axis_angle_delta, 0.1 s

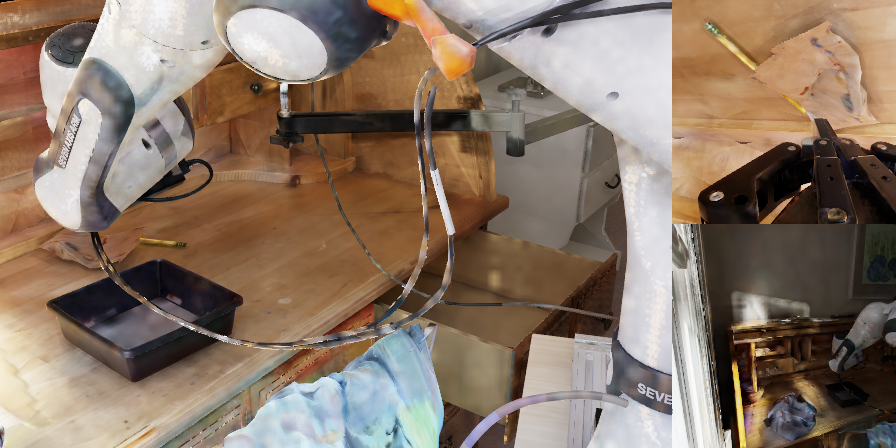R 726 -263 272, 35 -53 -77, 61 76 -24, 0. Camera 108 661 715, 26 -88 -40, -96 -28 0

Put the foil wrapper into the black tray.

position: 0.7 -0.4 -0.7; rotation: -0.16 -0.99 0.00 1.6; gripper: 0.0
